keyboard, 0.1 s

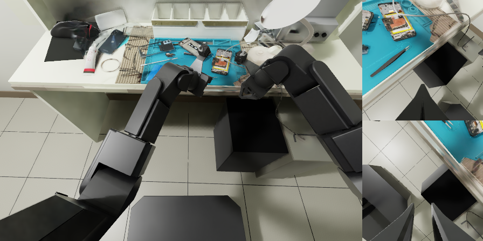R 213 424 347, -22 95 22, 70 0 71, 24. L 85 425 391, 60 66 45, 70 -17 -69, 0. Base. Camera 509, 0 87 50, 100 0 0

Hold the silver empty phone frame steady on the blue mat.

R> x1 B 5 2 0.0
